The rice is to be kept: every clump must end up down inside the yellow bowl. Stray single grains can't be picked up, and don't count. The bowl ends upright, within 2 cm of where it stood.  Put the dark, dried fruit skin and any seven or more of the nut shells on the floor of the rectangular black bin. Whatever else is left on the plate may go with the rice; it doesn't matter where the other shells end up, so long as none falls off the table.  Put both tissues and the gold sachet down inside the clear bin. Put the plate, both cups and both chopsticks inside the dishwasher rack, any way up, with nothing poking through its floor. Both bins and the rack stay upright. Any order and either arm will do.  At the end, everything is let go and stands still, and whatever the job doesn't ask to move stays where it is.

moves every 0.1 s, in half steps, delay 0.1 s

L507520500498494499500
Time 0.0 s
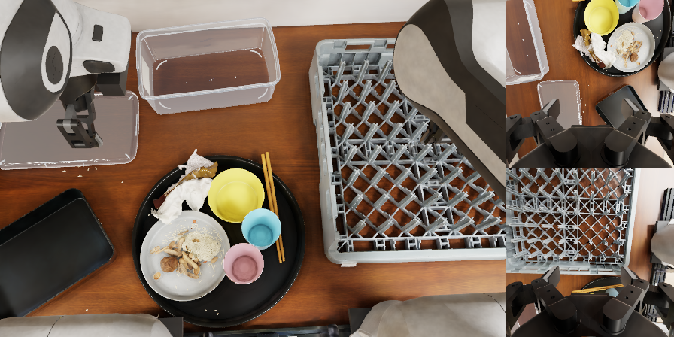C569 R563645328502600498506498400085e568559211 L441642326498600502501502400085e445558206

L513540498497490498500
L526578499495482497500
L535598500494476494500
L543618497491470495493
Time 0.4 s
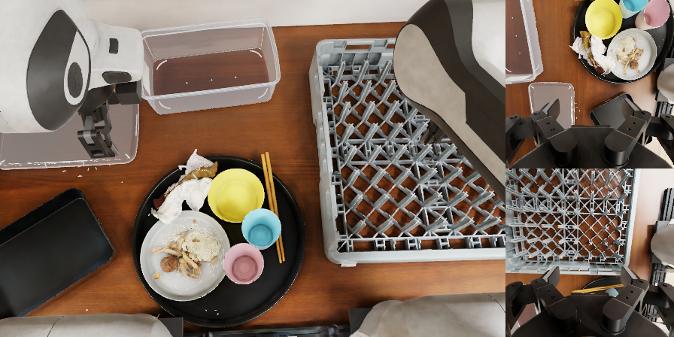C569 R563645328502600498506498400085e568559211 L444653325500600498512498401085e446557211

L543626497491468495493
L547630499490468497494
L547630499490468497500
L541612501490472497500
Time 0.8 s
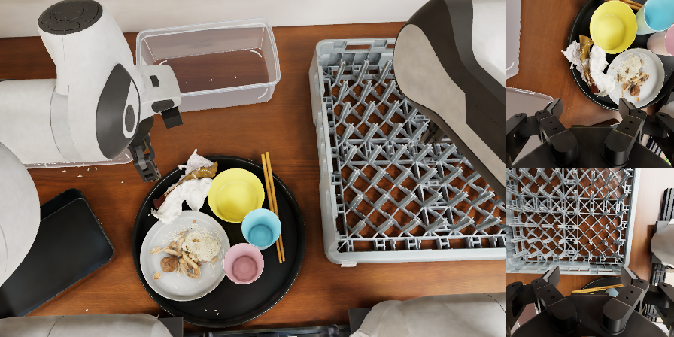C569 R563645328502600498506498400085e568559211 L453679323504599491535490407077e447552229

L537598501492474498500
L525566501497482498500
L518546501498490499500
L508516502
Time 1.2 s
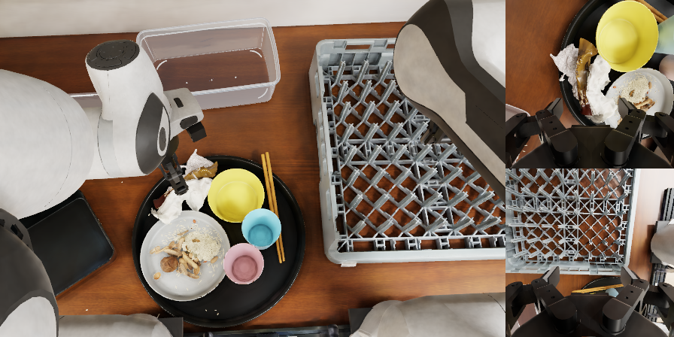C569 R563645328502600498506498400085e568559211 L459698323508599487549485414076e447551250

L503504502
L503498502
hold
hold
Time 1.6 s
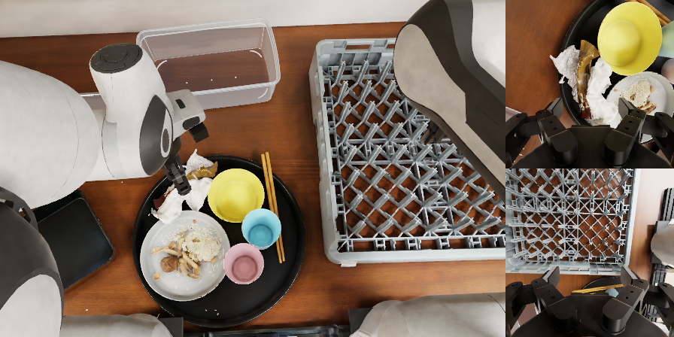C569 R563645328502600498506498400085e568559211 L460699323508599487550485415076e447552253

hold
L506516501
L512534503
L519564504
L519578504
L511564502
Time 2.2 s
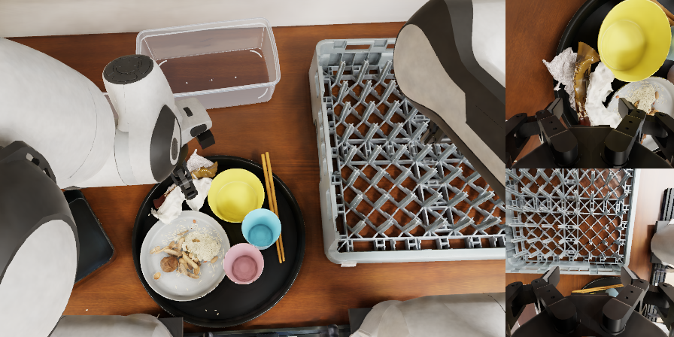C569 R563645328502600498506498400085e568559211 L463708323508599486550484415076e448553261

L504542500
L502520501
L503518499
L503516499
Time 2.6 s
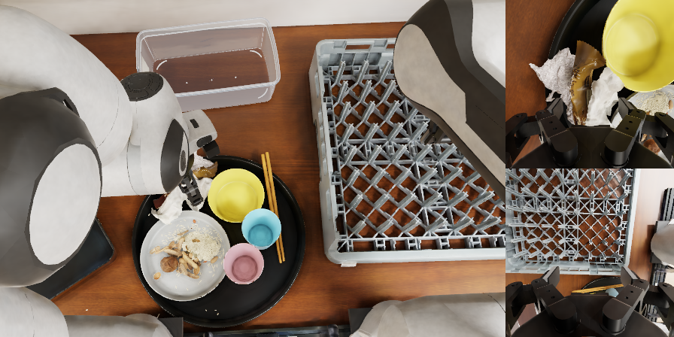C569 R563645328502600498506498400085e568559211 L464716323508599487550485415076e448557272

L502514497
L501506498498500499487
L500498500498500499487
L500496500498500499460
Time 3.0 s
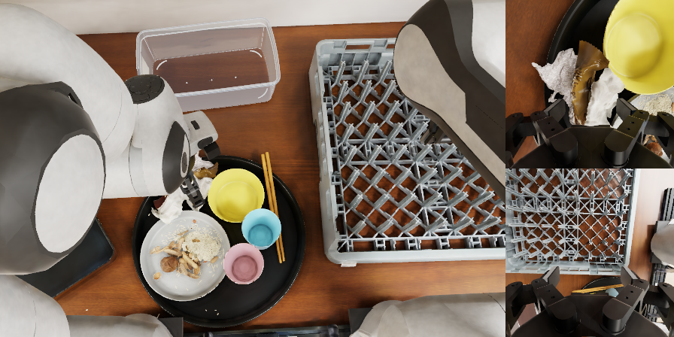C569 R563645328502600498506498400085e568559211 L464717323508599487550485415069e448557273

L499498497500500500460
L499502497500500500460
L499506495497502501460
L498488496497502501460
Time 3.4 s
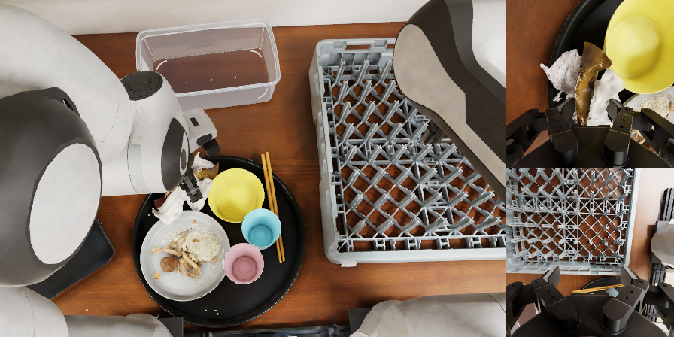C569 R563645328502600498506498400085e568559211 L464715323508599487550484415042e448556271

L495466504500500500462
L489428510500500500470
L489402510500500500475
L488394512500500500475
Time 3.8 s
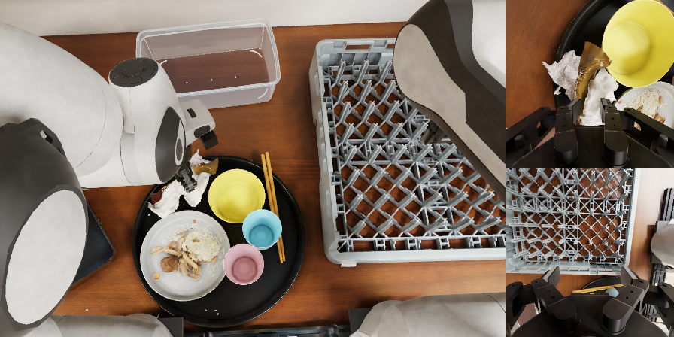C569 R563645328502600498506498400085e568559211 L463705324508599487550484415024e448554261

L488404512499500502476
L492436509
L493456508
L497484501
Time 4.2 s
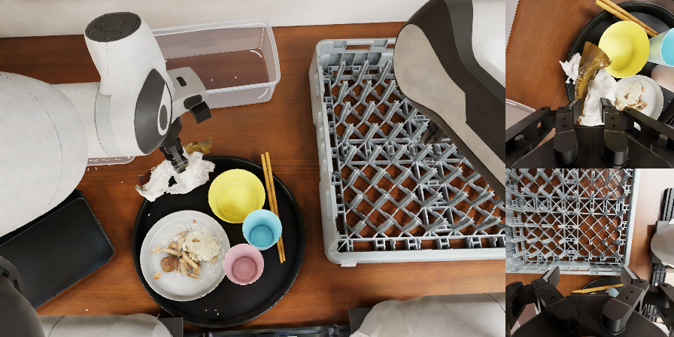C569 R563645328502600498506498400085e568559211 L462687327508599487550485415024e447551244

L496496500
hold
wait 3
R484510495500498500495 L498500520500502500490
R469522489498496499495 L501500538503506499490
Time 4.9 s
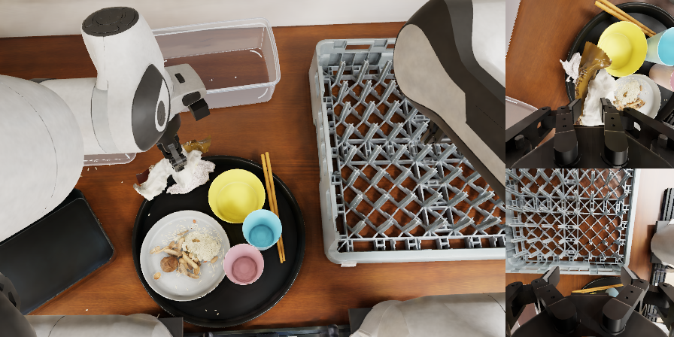C569 R562645328502600498506497400084e568559211 L462686327508599487550484415024e447551243

R439542481498492499487 L504500572504512500490
R424552476498490499491 L504500588506514501490
R406564471497488501480 L506500612506518501490
R400572469496486500487 L505500623508520502490
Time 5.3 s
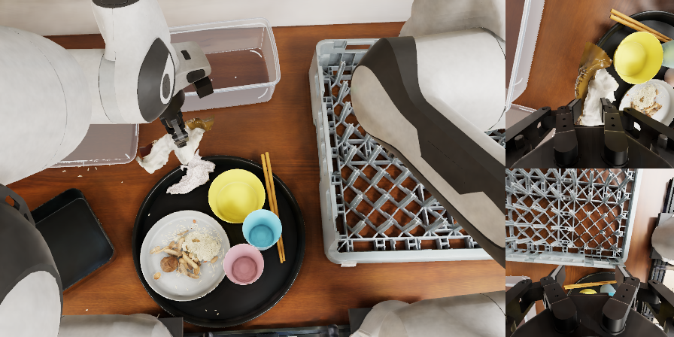C569 R550654323502600496513496401069e569558213 L462686342506599490542488410024e447552255

R395574469496486500477 L506500629508520502490
R395574469497486501487 L505498626507520504490
R395570469497486501476 L506496624505520503490
R395572469496486500486 L508496625507520504490
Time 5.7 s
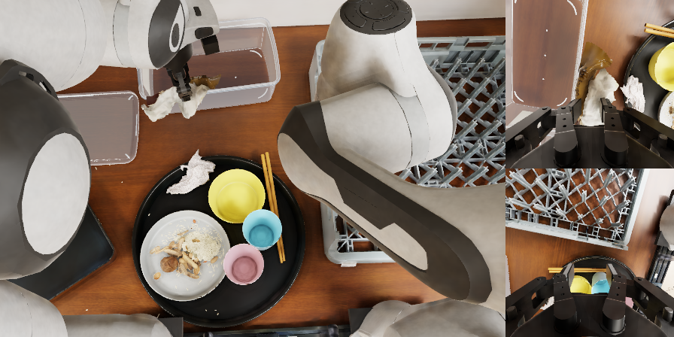C569 R528669316503600493524493403045e569555222 L464686368503600495528495404024e446557273

R395572469496486500484 L507500608505518503490
R394572471496486502493 L506500589505514503490
R408562474497488501500 L503498562502510501490
R421554477497492501500 L503496543502508501490
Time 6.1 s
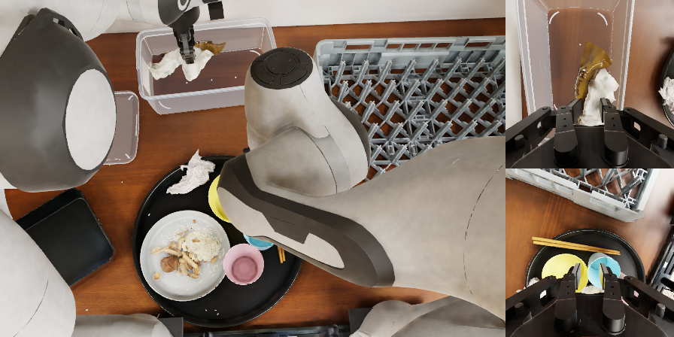C569 R507684309504600491535490407028e562551238 L465686389501600499517499401024e446565287

R447534488498494499500 L502498517
R464524491498496499500 L501500505
R485510498
R493504500
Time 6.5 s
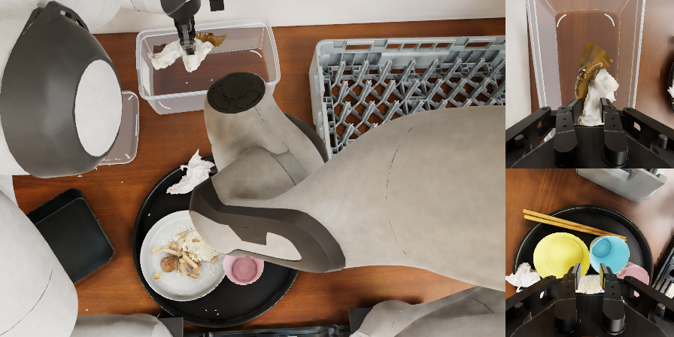C569 R496691306505599489539488408028e556551248 L465685393500600500514500401024e446567290

hold
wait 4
R507516500 L499516506
R516532500 L496534511
R519558499 L497568510
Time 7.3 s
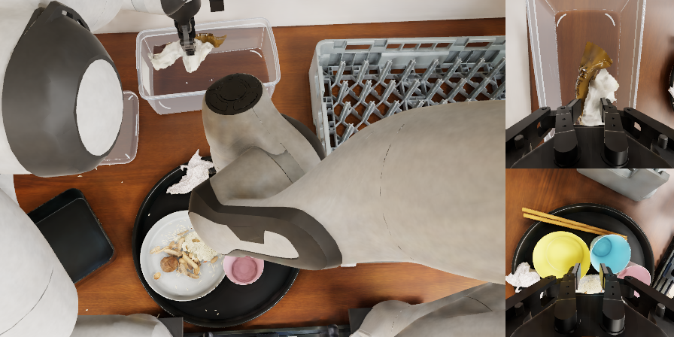C569 R497693306505599489539488408028e555552251 L465687394500600500514500401025e447568291

R517570498 L499586506
R506558497 L501590503
R504540498 L499582502
R500512500502500501472 L498558503
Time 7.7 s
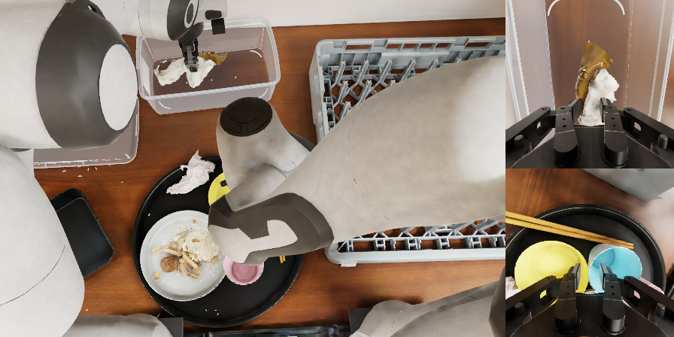C569 R500705305505599489539488409028e551553261 L464704394501600499514499401025e447574298

R500504500500500500472 L501540503
R502500501500500500476 L501516503500500500525
R502500501500500500486 L501506503499498502525
R502478501500500500495 L501500503500498500525
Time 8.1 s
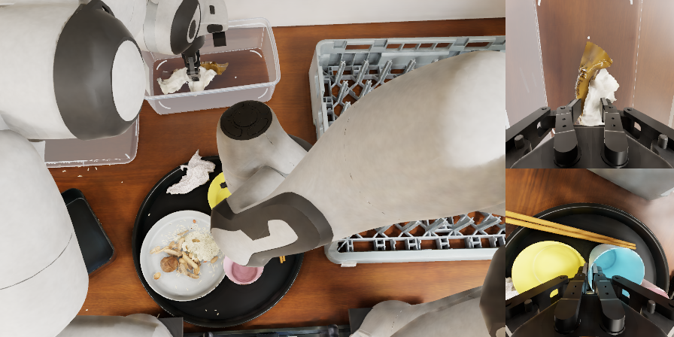C569 R499706305504599490539489408005e551554262 L464712394501600500514500401028e447578302

R500456500500500500495 L502500501500500500517
R501422498500498500495 L501486498500500500509
R499408495 L500470500
R501426494 L499440497
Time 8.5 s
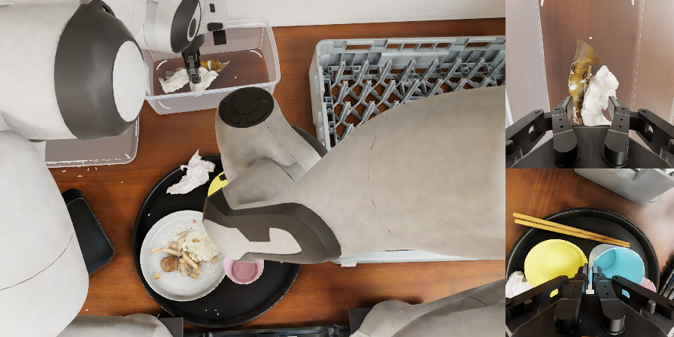C569 R500695306504599490539489409005e555552252 L464710395500600500514500401049e447577301

R500450496 L500424496
R501484498 L500422496
R498494499 L502430497
L501454498
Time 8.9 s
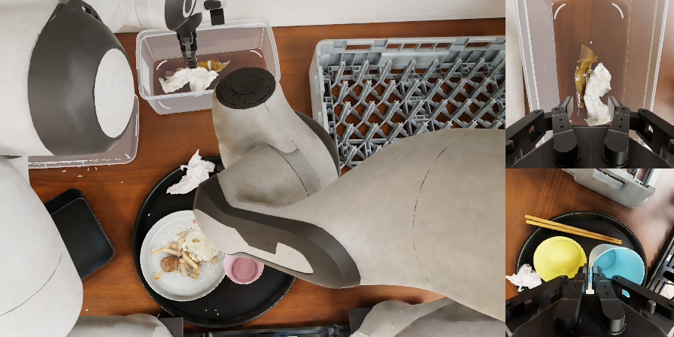C569 R500687306505599490539489409005e559551242 L464695395500600500514500401049e447571295

L501468498
L501488498
hold
hold
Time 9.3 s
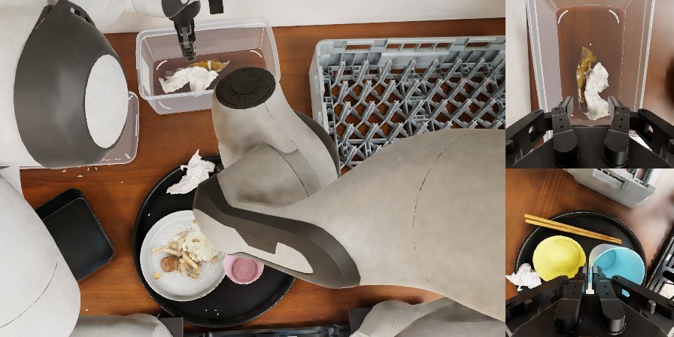C569 R499687305504599490539489409005e559551242 L464689395500600500514500401049e447569292

hold
hold
hold
R518490506 L499502481499498502500
R533480510 L499502462497494505500
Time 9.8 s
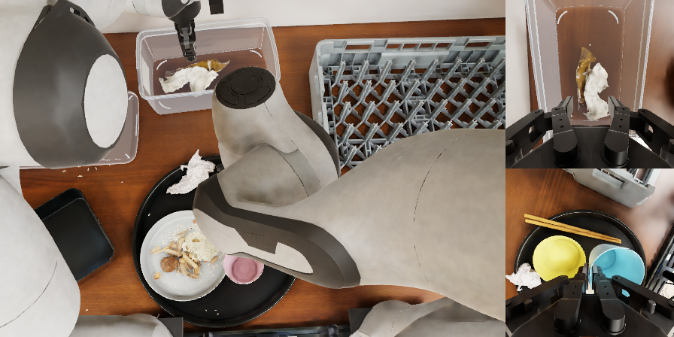C569 R500686305504599490539489409005e560551241 L464689394500600499515499401049e447568291

R567464520 L497500426497488510500
R584458526 L498498408497486512500
R610460534 L496504384497482517500
R621466536 L494508376498480520500
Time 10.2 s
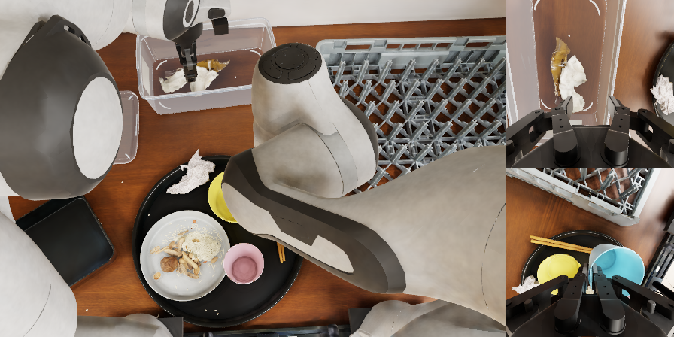C569 R514679310504599490539489409005e565552232 L464690378494600495524497403049e448563283

R628478535 L494510371498480520500
R629484536 L496508372499480518500
R629496536 L495510374499482518500
R630504534 L495512374499482518500
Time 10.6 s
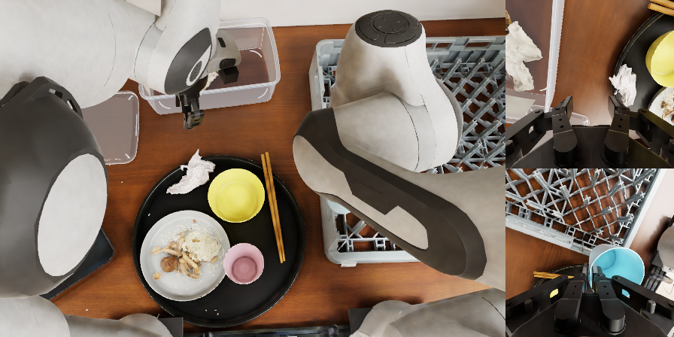C569 R540675317504599490539489409005e569554224 L463692351481598490538498408049e450556269

R630508532 L496512372499480518495
R630510532 L495512374501480519495
R631510530 L495512374502482520500
R632510531 L497514373502482520500
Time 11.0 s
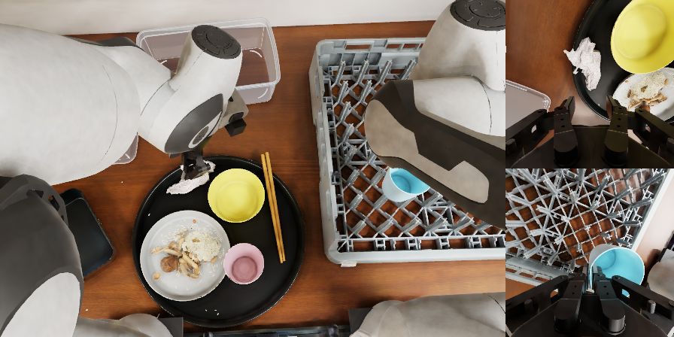C569 R567676323504599490539489409005e568553226 L462695324470594486551503414044e450552255

R617504526 L496512375502482520500
R600500523 L498510376501482519500
R567496516 L499508391503484515500
R549498512 L500508405504486514500
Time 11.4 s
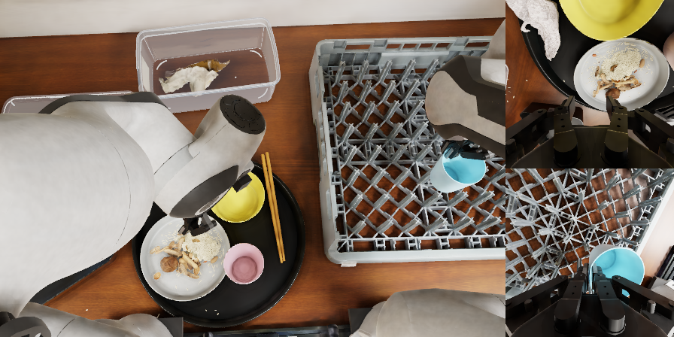C569 R590677328504599490539489409005e569552234 L461698298459589481561512422044e449551243

R522500506 L498506436501490510500
R510502503 L500504456500494507500
L502500485
L501498494
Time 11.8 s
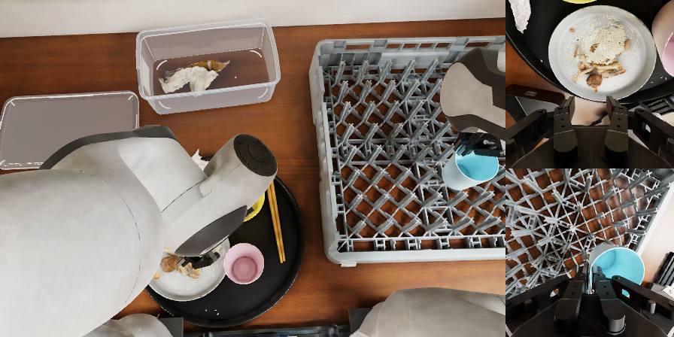C569 R594676328504599490539489409005e569551236 L461699286454587479565516426044e449551237

hold
hold
hold
hold
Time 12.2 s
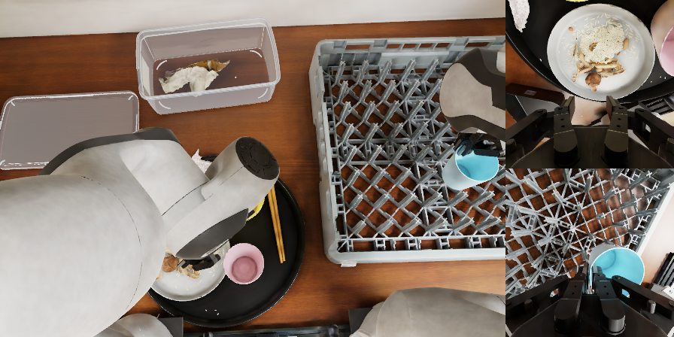C569 R594677329504599490539489409005e569551236 L461699285454586479565517426044e449551236

hold
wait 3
R501518498 L496518502494500490500
R499536497 L491536504489502480500
R499542497 L482562499489500475500
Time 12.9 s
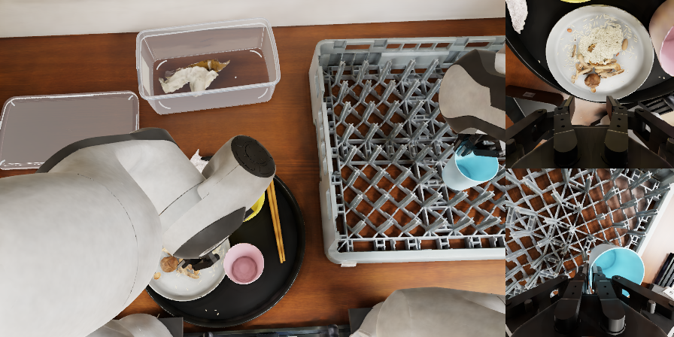C569 R594679328504599489539489409005e569551237 L461701286458588478565512425044e449551238

R500532500 L480572495490500478500
R502522501 L484560491495502488500
R500522500 L487544495
R501524498 L492526498
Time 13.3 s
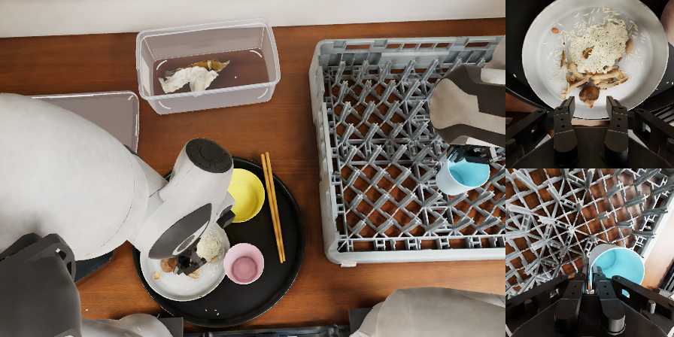C569 R594685328504599489539489409005e570551243 L457713284469591472566499425044e451552253

R500520500 L493520496
R500512500500502500523 L495514497
R500504500500502500523 L497510498
R501500498500500500520 L500506500500500500460
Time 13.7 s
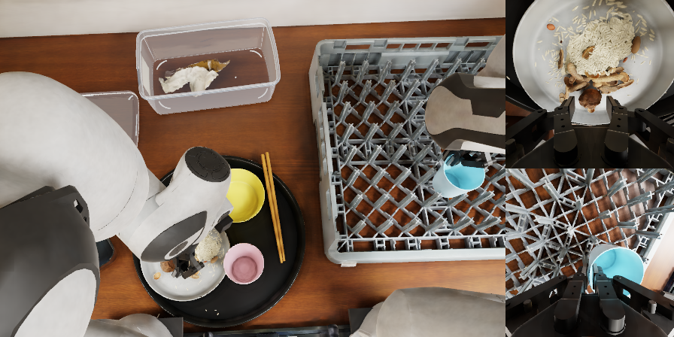C569 R594689328504599489539489408012e571551247 L456716283469591473566500425044e452553259

R501498498500500500511 L501502503500500500460
R501484498 L500500504500500500460
R498470499 L499500502500500500468
R498450499 L506480506500500500472
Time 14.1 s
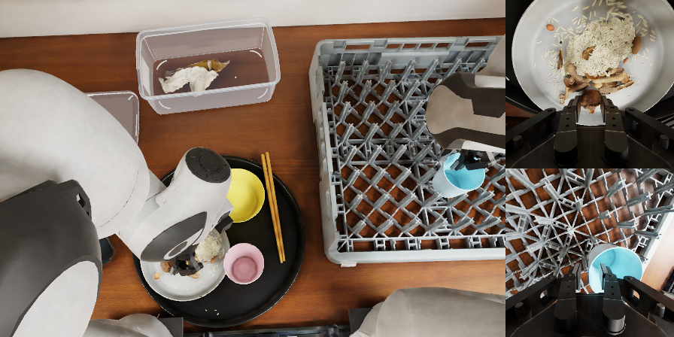C569 R594687328505599490538489408027e570551245 L456717283469591473566500425027e451553258

R498444499 L514462513500500500473
R498454499 L525432521500502500473
R497468498 L529420522
R496488500 L525432517
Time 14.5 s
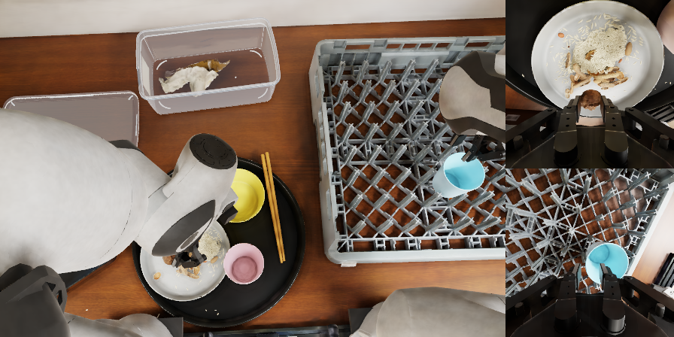C569 R595677328505599490538489408027e569551236 L459707286469591473566501424027e450551247

R496496500 L517454510
L508484502
L503496499
hold
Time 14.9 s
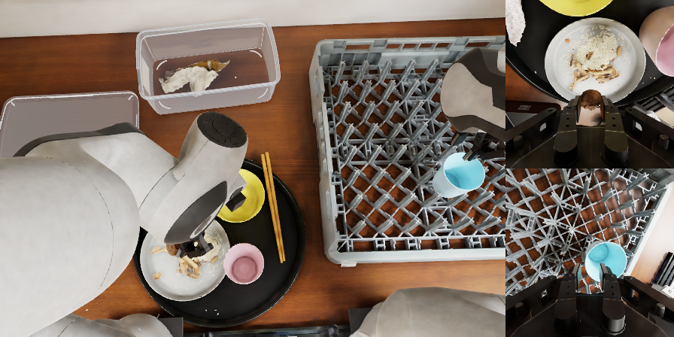C569 R595676328505599489538488408027e569551235 L462699289469591473566500424027e447551237

hold
hold
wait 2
R480502498 L485500510502500497490
R461504496499500502500 L470500520503500495490
